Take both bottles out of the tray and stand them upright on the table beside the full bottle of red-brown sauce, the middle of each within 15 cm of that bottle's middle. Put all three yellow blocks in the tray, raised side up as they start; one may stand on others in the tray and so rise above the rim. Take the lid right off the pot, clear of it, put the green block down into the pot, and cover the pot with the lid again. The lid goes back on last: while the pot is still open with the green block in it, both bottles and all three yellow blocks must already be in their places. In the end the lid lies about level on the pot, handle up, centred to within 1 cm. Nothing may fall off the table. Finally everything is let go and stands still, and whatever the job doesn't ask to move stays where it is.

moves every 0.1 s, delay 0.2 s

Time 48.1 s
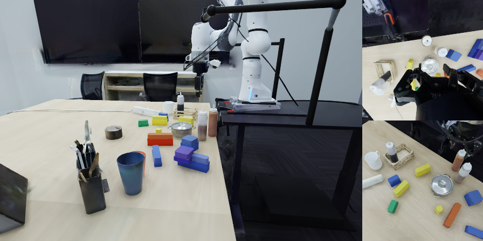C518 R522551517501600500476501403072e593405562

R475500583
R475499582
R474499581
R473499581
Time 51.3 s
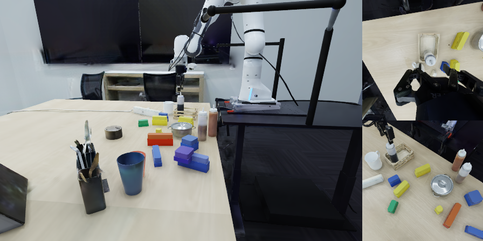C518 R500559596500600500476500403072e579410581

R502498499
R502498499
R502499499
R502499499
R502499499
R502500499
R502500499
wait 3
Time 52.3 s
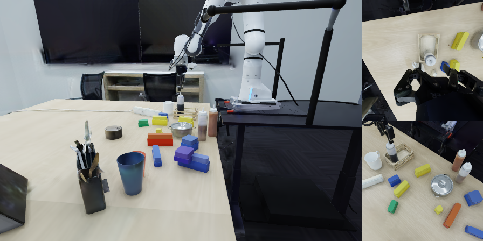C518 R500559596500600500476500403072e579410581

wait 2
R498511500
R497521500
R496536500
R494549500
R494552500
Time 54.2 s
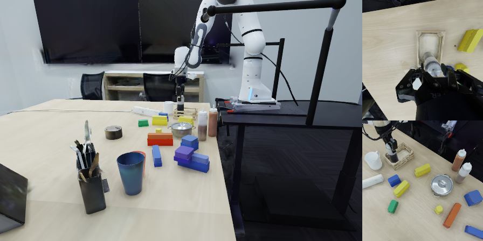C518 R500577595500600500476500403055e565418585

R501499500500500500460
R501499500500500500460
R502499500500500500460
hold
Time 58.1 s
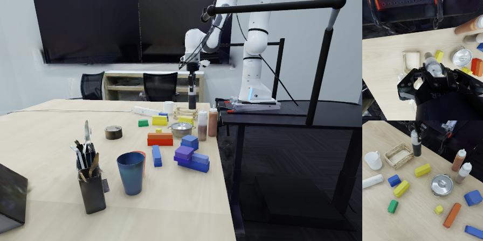C518 R520554560502600501478501402049e598404569

R531494425499502503490
R521509439499502503490
R512524451499502503490
R503538470498502502490
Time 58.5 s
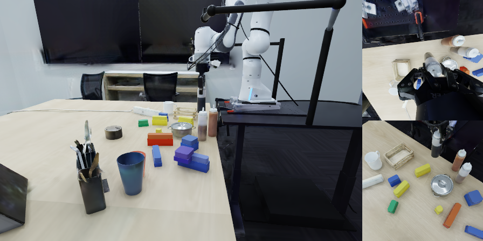C518 R533554536502600502478502402049e603403564

R497548481498502500490
R494548487496502499490
R492545488495503498490
R489536487495503498490
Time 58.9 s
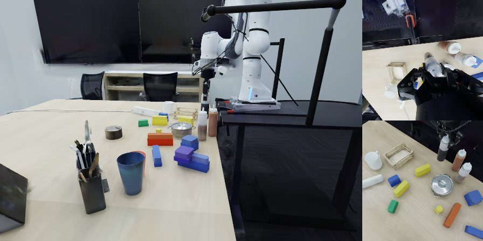C518 R536564532498600504478503402049e594405563

R487529486497502499490
R487522485
R488518485
R489514487
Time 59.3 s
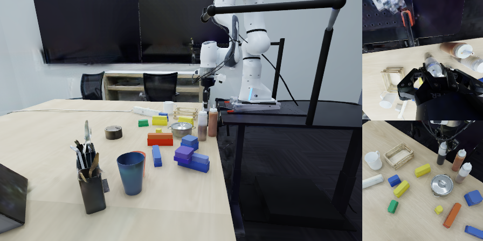C518 R537573532501600502476502403049e580409564

R490512489
R490509490
R489506491
R489504491
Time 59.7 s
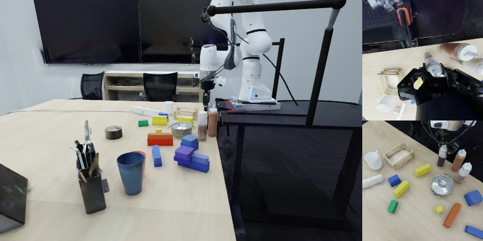C518 R537576531501600502476502403049e575412563

R489502491
R489502491
R489502491
R490502492
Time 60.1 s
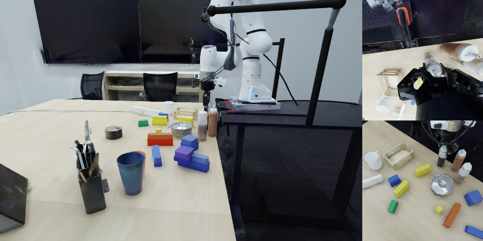C518 R537577531501600501476502403049e574412562

R494503495
R497502497
hold
hold
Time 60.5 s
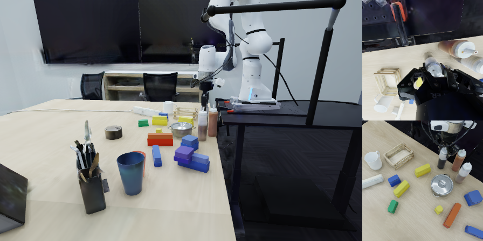C518 R534577529500600501476500403049e573413562

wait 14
R500500501
R500502500
R501502501500500500523
R502502501500500500523
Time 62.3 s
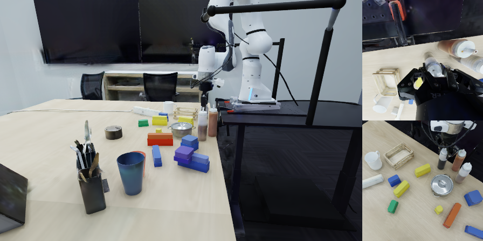C518 R534577529500600500476500403049e572413562

R502502501500500500523
R502502501500500500516
R502502501500500499508
R502503501
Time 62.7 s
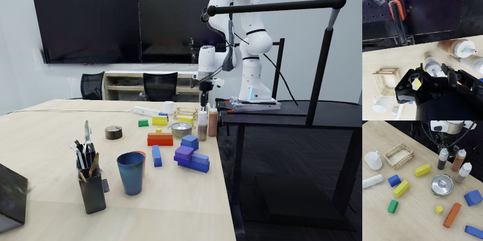C518 R534577529499600500476500403072e572413562

R502503501
R502503501
R502503501
R501502501
R501502501
R500502501
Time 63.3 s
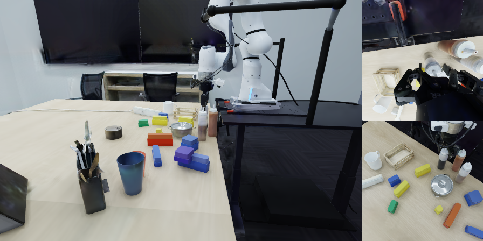C518 R534577529500600500476500403071e572413562

R500502501
hold
R500502500
R500502500
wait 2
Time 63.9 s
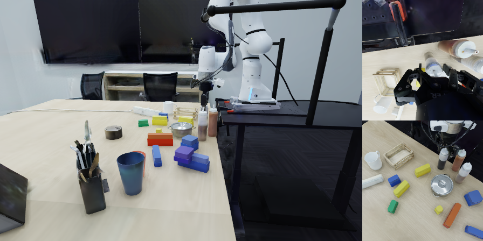C518 R534578529500600500476500403071e572413562

hold
hold
hold
R501491501
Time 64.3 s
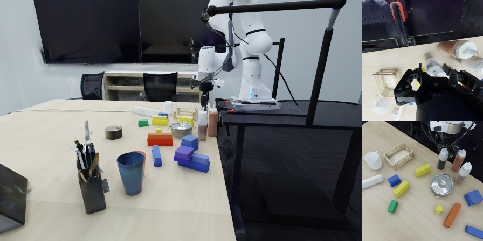C518 R535578529500600500476500403071e572414562

R504481502
R502460507500501501500
R500441514502502501500
R487439525503504502494e588469498
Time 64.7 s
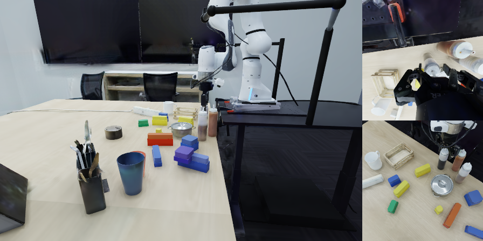C518 R535577527502600498475498403071e574413563

R476443534505506503494e577475496
R460470539505509503490
R448498539504511503494
R448532536502512500491
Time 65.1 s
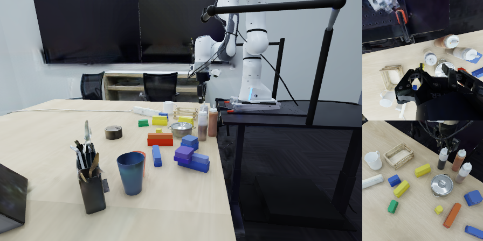C518 R529563531501600497470498405065e586407565

R451557531501512498500
R462566520499511498495
R470566511498509498500
R479553502499506499500
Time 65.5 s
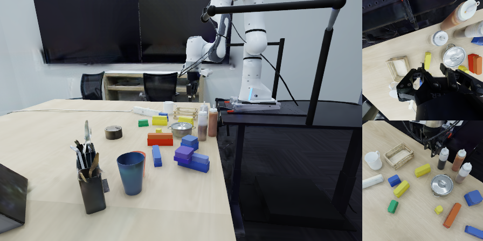C518 R515567544499600501461501408055e579410569

R483539499500505500500
R487524498501503502500
R491515499501502502500
R494507499501502502500
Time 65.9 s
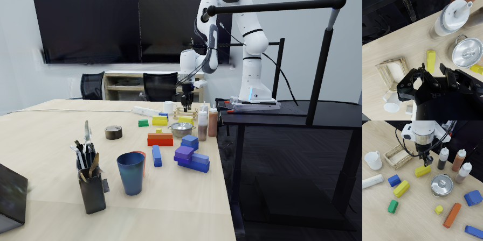C518 R510584547502600499455500411053e561420572

R495503499
R495501499
R496500499
R497501499
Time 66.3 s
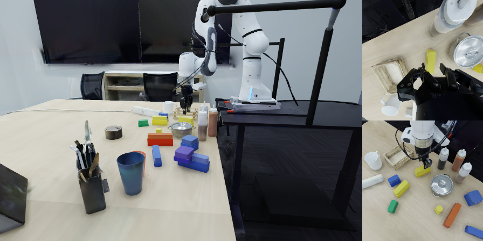C518 R509585547502600499454500411053e558422571

R497501499
R498501499
R498501499
hold
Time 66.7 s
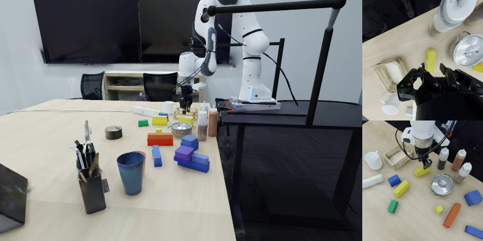C518 R509585547501600500454500411053e558423571

hold
hold
hold
hold
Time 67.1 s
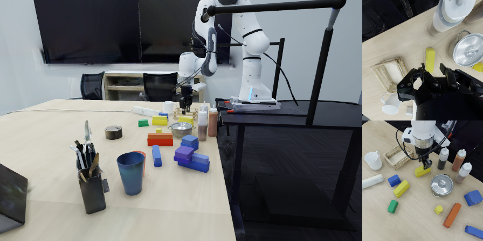C518 R508586547500600500453500412053e558423570

hold
R499512500
R497524500
R497531499
R498534499
R499526498
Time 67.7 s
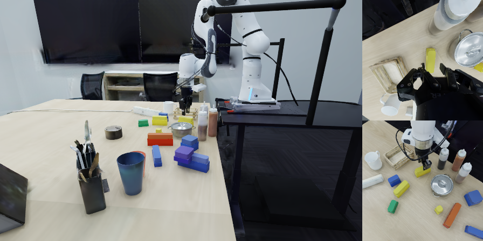C518 R508589547500600500453500411053e555425569

R499517499
R499508499
R498502500
hold
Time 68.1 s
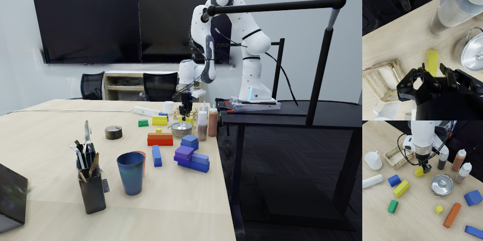C518 R508596547501600500454500411053e550430567

R499498500
R500498500500500501460
R502498500500500500460
R502499500500500500460
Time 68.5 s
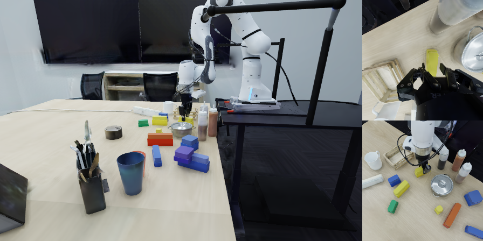C518 R508596547500600500454500411050e550431567

R503499501500500500460
R503499501500500500469
R503499501500500500474
R503499501500500500474
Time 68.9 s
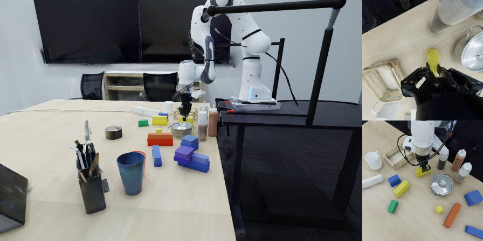C518 R507596547500600500454500411026e550431566

R503499501500500500474
R503499501
R503499501
R503499501
R503499500
R503499500
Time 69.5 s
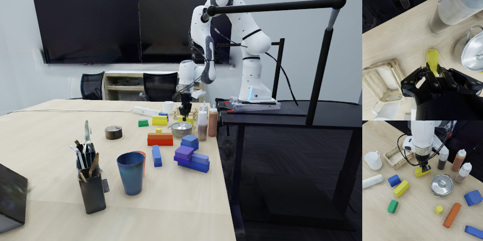C518 R507596547499600500454500411026e550431566

R503499500
R503499500
R502499500
hold
hold
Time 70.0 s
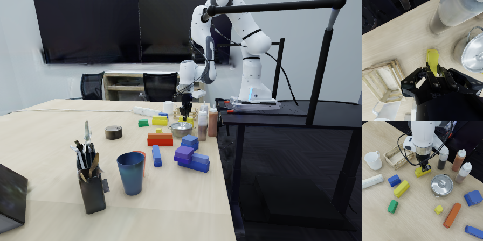C518 R508596547500600500454500411026e550431566

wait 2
R502488501
R506478502
R506455507
R506435512500499500490
R502430534501496499490
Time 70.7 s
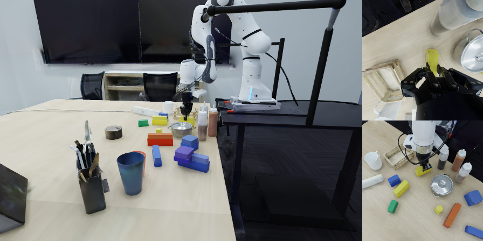C518 R510593546500600499454499411026e554427568

R499432555501492500490
R497452575502489500490
R497471585501487499490
R497487587500486498490
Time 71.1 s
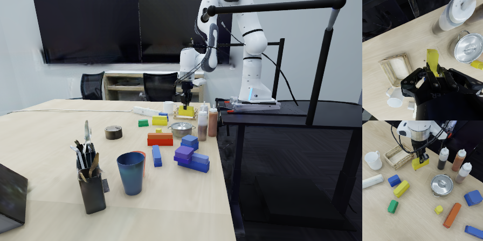C518 R508577555499600499457499410026e565418576

R496495585499486498490
R493501574499487498490
R490505564499488499490
R488511543499490499490
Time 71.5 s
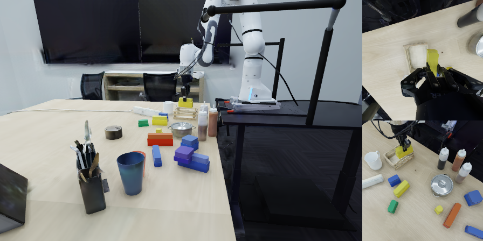C518 R509573585499600501469501405026e573414586

R487517528498493499490
R489518513498495499490
R490517506498496499490
R490513503498496500490
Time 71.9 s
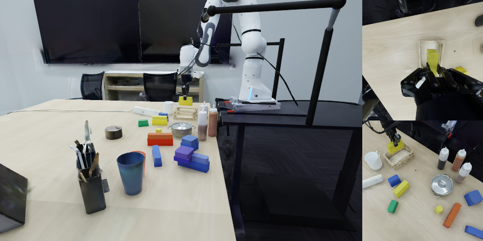C518 R509574596500600501474501403026e573415591

R489508503499497501490
R488505503499497501490
R488504504499497502490
R488503503499497502490
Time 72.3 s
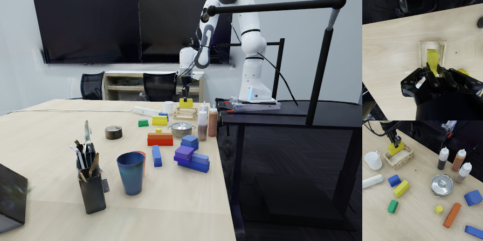C518 R509577596501600500475501403026e570417593

R488503503499497502490
R489503503
R493503502
R496503501
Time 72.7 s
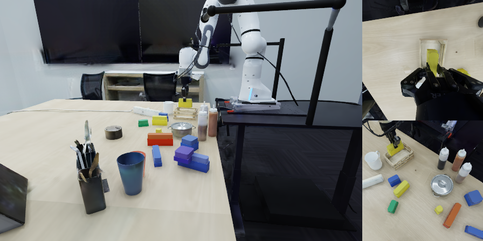C518 R507577596500600500477500403026e570417594

R499502501
hold
hold
R501498500
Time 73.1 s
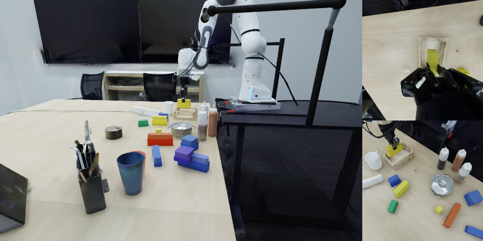C518 R506578597500600500478499402026e569419595

R501498499
R501498499
R501498499
R501498499
R501498499
R501498499
R501498499
R501498500
R501498500
R502498500
R502498500
R502498500
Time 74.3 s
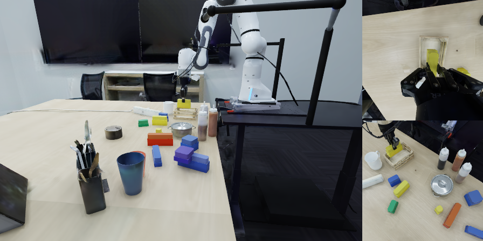C518 R506578597499600499478499402026e569419595

R502499500
hold
hold
hold
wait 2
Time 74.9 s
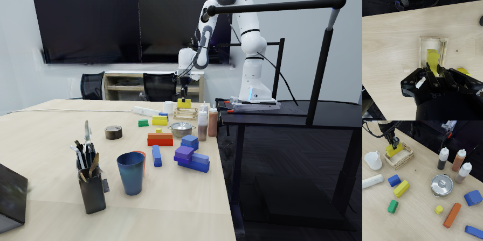C518 R506578597499600500478499402026e569418595

hold
R498508501
R497515501
R497526501
R496536499
R493542500
R489544503
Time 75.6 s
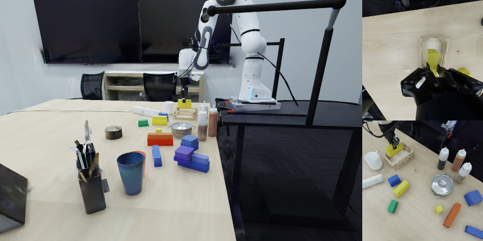C518 R507580598500600500478500402026e568419595

R487540505
R487535507
R489529505
R490523504
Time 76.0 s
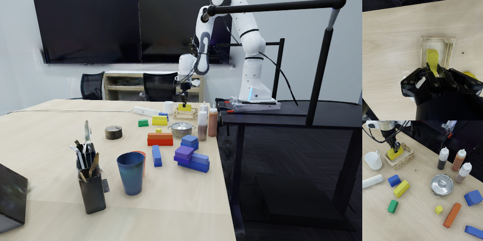C518 R507589598500600499478499402026e561425597

R492518502
R493515501
R494513500
R494512500
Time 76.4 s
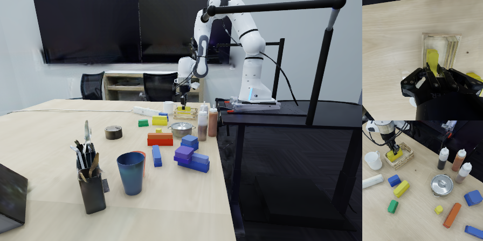C518 R506592599500600499478499402026e558428598

R495511500501500500514
R496511500501500500508
R496511500501500500508
R496510500
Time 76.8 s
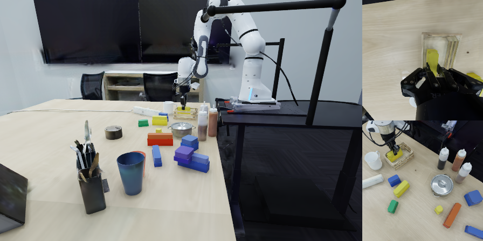C518 R506593599500600499478499402033e557429598

R496509500
R497508501
R497507500
R498505500
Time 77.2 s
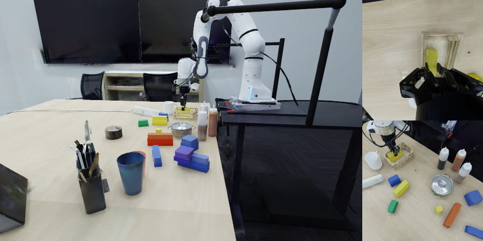C518 R505594599500600500478500402034e556430598

R499502500
hold
hold
hold
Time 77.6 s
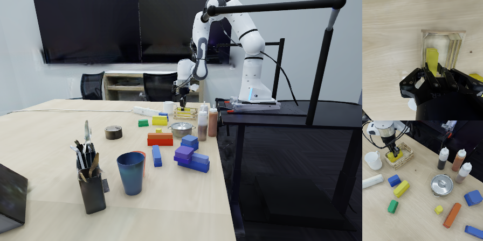C518 R505596599500600500478500402034e555431598

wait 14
R502500499
hold
hold
hold
R503491499
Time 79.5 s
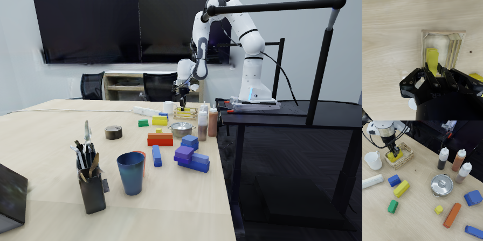C518 R505595599500600500478500402034e556430597

R506481499
R504461495
R502443491
R491439480500499498500
R480441471501497498500
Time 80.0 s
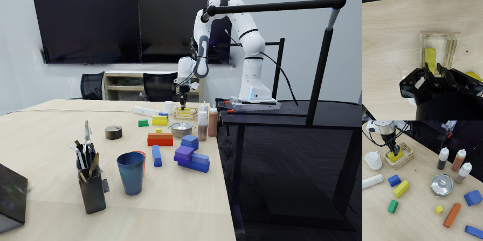C518 R505590598498600499478499402034e559427597

R466460457501495498507
R456479446500494497507
R447499440499495497509
R440513437498496497500
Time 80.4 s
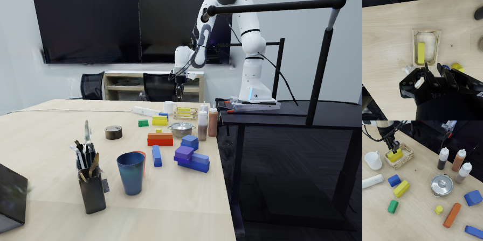C518 R497574589497600501481500402039e567419591

R440526436498496497506
R441536438498497496500
R449540448498497496500
R455540458499498496500
